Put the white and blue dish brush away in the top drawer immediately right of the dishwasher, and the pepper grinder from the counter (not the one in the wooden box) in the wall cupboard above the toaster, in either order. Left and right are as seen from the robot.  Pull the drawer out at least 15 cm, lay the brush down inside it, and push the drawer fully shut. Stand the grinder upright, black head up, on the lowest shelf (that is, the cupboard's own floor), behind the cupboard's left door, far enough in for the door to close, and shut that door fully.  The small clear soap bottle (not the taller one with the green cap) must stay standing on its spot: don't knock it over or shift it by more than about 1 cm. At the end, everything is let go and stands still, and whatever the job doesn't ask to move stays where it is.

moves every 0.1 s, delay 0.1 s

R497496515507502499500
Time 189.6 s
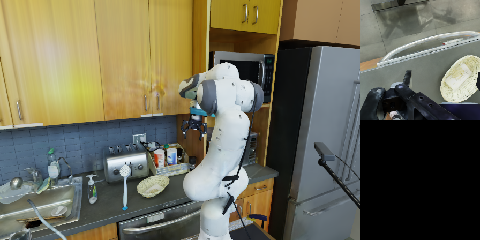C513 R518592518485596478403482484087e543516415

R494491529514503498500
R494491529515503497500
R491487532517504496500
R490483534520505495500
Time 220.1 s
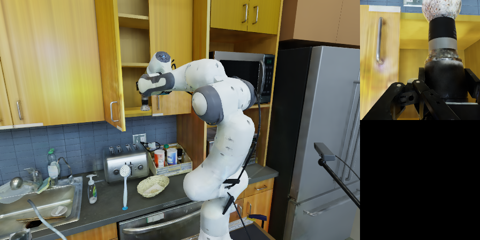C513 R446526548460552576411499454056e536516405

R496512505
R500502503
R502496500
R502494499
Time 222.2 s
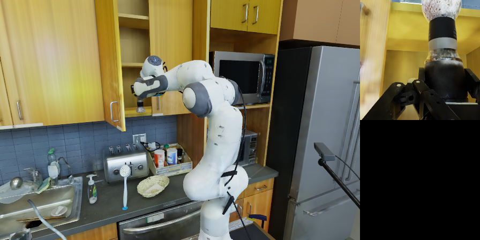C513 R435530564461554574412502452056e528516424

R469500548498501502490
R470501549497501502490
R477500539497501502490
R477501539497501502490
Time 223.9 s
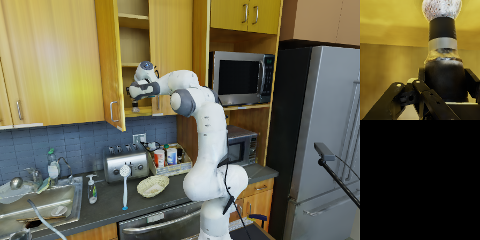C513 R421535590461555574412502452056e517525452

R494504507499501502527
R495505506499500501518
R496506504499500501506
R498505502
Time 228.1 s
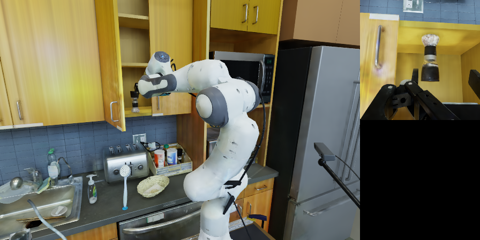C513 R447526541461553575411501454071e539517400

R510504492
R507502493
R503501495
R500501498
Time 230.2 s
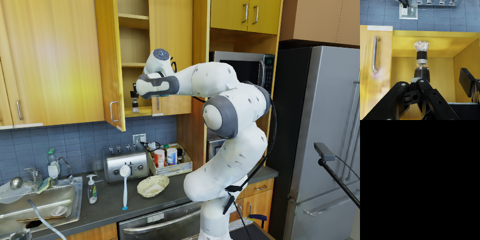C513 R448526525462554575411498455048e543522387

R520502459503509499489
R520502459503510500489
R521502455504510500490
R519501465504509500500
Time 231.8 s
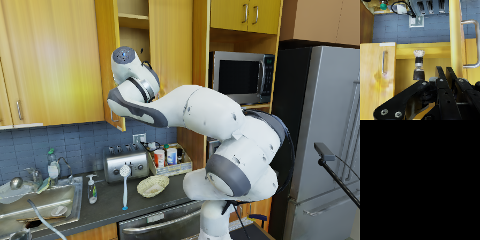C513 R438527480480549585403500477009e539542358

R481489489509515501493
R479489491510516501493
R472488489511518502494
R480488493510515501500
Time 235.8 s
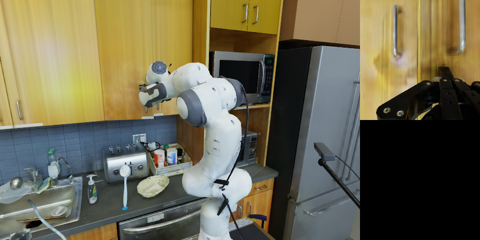C513 R450525559469539587406499467002e525517405

R487496525502495500499
R488496519502496499499
R488495516502496499499
R488494514502497499499
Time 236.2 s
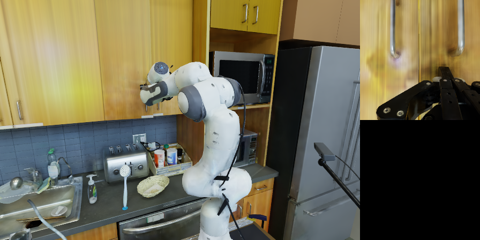C513 R449525566466539586407499464002e526516414

R488495515502497500499
R488496515502497500499
R488496515502497499499
R489496515502497499499
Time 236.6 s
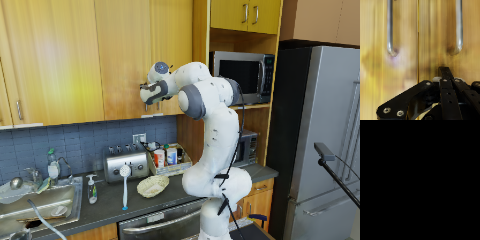C513 R447525570465539585407499462002e526516418

R489496513502497499499
R489496513502498500499
R490496512
R490496511
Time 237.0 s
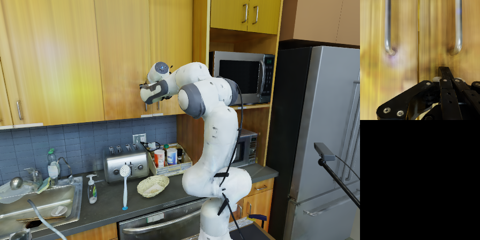C513 R446525573464539585408499461002e526516421

R491496509
R492496506
R492496505
R492496505
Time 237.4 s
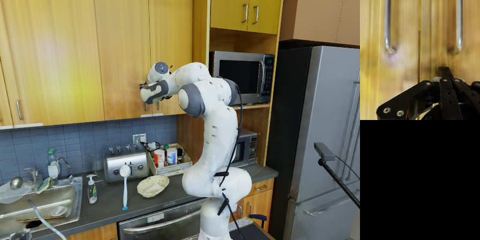C513 R446525574463539585408500460002e526516423

R492496505
R492496505
R492496505
R492496505
R492496505
R492496505
R492496505
R492496505
R492496505
R499497498
R506498492
R512499478
R518499465
R527506456499500501499
R534513451497502501499
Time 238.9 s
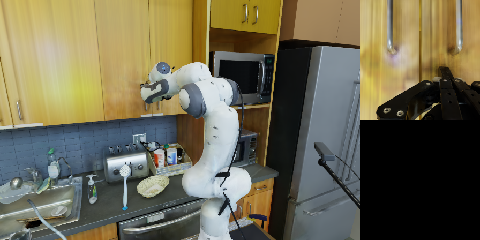C513 R447525572462539584409498459002e527516420

R531512460498503501499
R533522470494505502499
R534530478490506503499
R536537484487507505499
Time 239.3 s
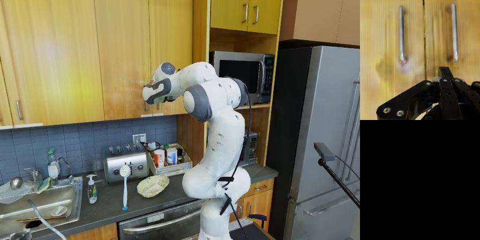C513 R455528563463541583408495462002e530516410

R528528487490505504499
R528528486490505504499
R529530485489506505499
R533534485487507506499
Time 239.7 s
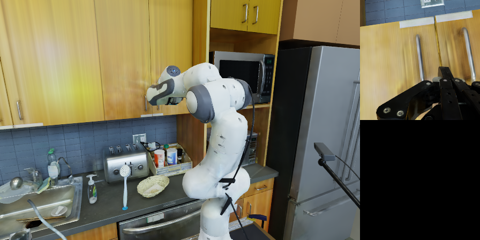C513 R463538562465549580406486468002e533516407

R528527485489506504499
R528527485489506505499
R529529484488506506499
R532533484486507507499
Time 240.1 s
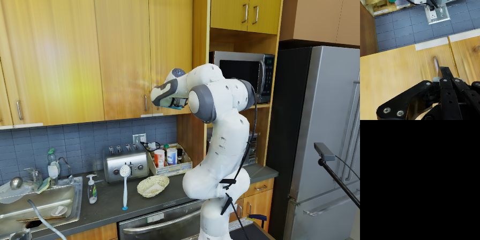C513 R471547561467556576405479475002e534516406

R527527485489506505499
R527527485489506505499
R527529485488506506499
R531533484487507507499
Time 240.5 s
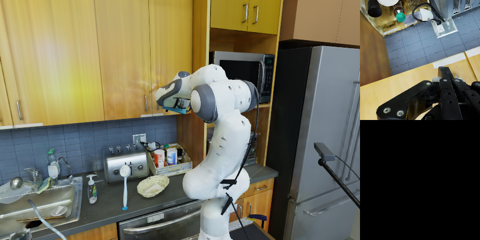C513 R480556560469563571406471484002e536516405

R525526485489506506499
R526527485489506505499
R526528485488506506499
R530532485487507507499
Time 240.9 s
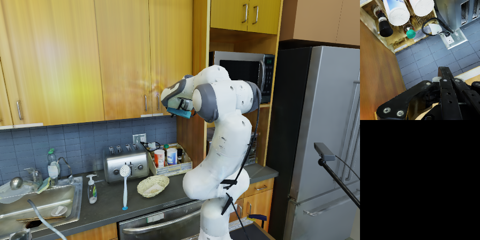C513 R488565559469570565407465493002e538516405

R524525486489506506499
R524526486489506505499
R524528486488506506499
R528532487487507507499
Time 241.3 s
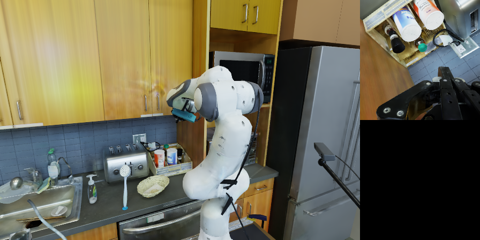C513 R496574557468575558409459503002e539516405

R523526490489506505499
R524528491489506505499
R524530492488506505499
R528535494486507506499
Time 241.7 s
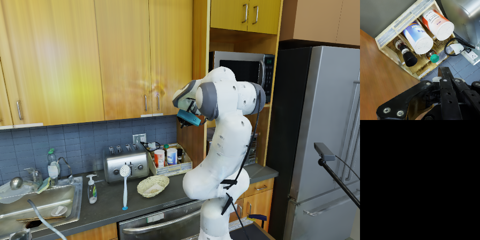C513 R504582555467579551412455513002e541516406

R523530496489506505499
R525531498489507504499
R526533497488507504499
R529537496486507505499
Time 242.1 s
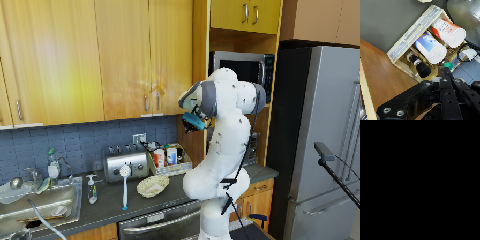C513 R511591553465583544416452524002e542516409

R525530497488506504499
R526531498488506504499
R526531499487506505499
R529534499486507506499
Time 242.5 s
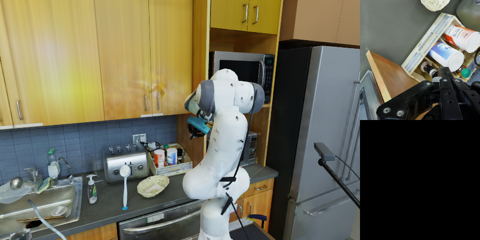C513 R519600551463586536420451535002e542516413

R525527501489505504499
R526528502488505504499
R526530502487506504499
R530534501486506505499
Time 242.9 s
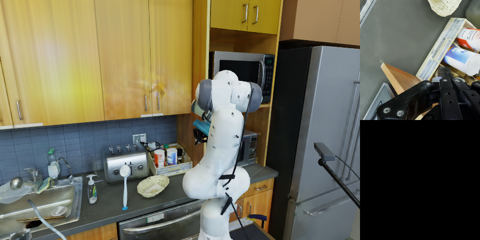C513 R527609550460587528426451545002e542516419

R525528502489505504499
R527530503490505504499
R527531502491506505499
R530534500491506505499
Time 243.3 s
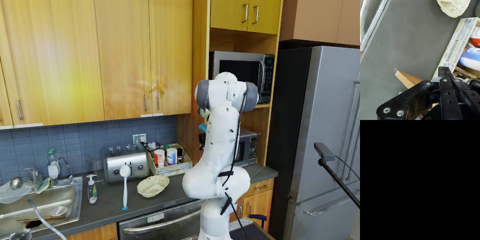C513 R534618549456587521431452554002e542516427

R525528500492505504499
R527529500496504504514
R527530501501504504500
R530534500503505505500
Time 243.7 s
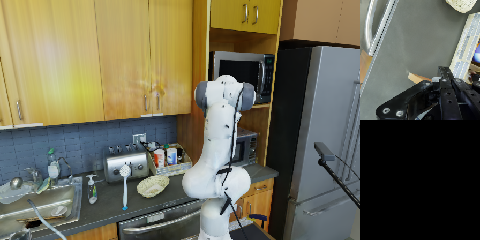C513 R542627548453586519437451560009e542517434

R526529499503504503491
R528533496503505503495
R528535496504506503495
R531539495505506503500
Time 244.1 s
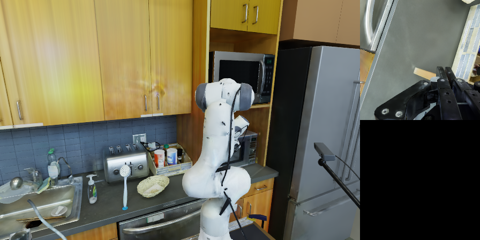C513 R550635549449582525442445560009e542519440

R526533494503505502500
R527535494503505502500
R528535495504505503500
R530538494504506504500
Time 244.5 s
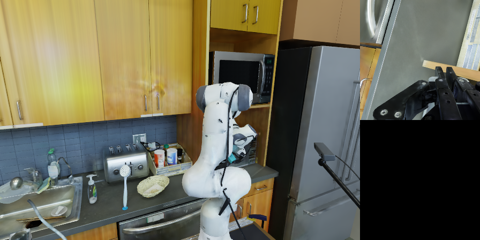C513 R557644548447578533447439559010e544521446

R526533493503504503500
R526534492502504504508
R526534494503504505508
R529536496504505505508
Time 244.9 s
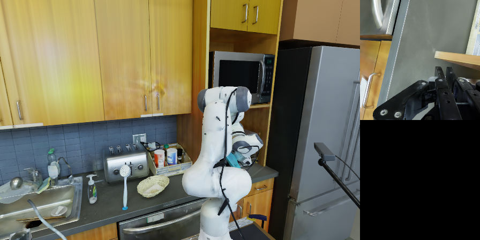C513 R565654546447575540452435558015e546524453

R525530497503504504500
R526532497503504504500
R526533498503504505500
R529536498504504506500
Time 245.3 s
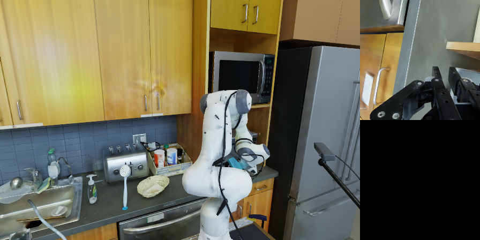C513 R573662545446570546457430557018e549529461

R524531498503503505500
R526534497503504505508
R526535498504504506508
R528538498505504506507
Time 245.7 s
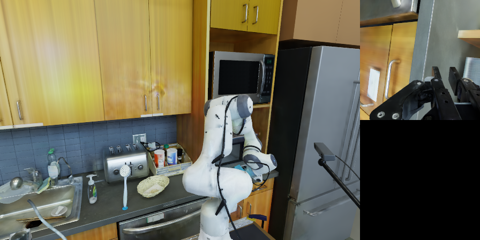C513 R581671544445565552462425555023e554535468

R522532498503503506500
R524534497503504506500
R524535498504504506500
R525536499505504506500
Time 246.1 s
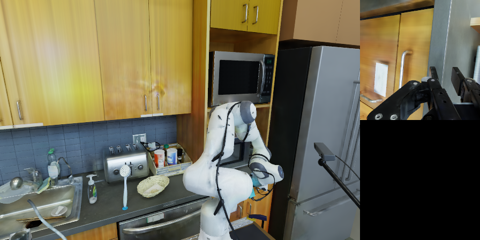C513 R589680543445560558468421552026e561544474

R521531498504503506500
R520530498503503506508
R517526498502503505508
R514522499502503505508
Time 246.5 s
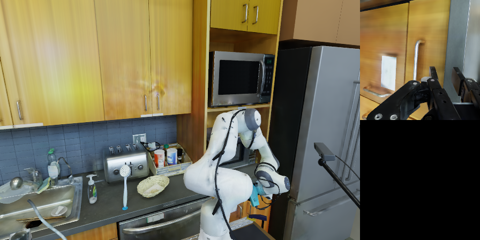C513 R596689542445555563473417549031e569553478

R511518499502502504500
R509515499502502504500
R507513498501501504500
R505511498501501504500
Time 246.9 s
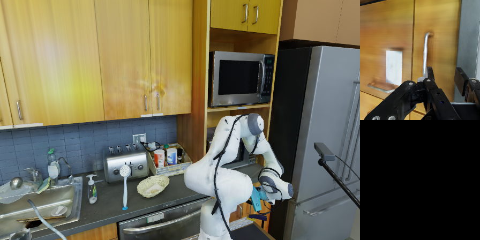C513 R600694541446552566476415547035e573559480

R505510498501501503500
R504510498501501503500
R504510497501501503500
R503508497500501503500
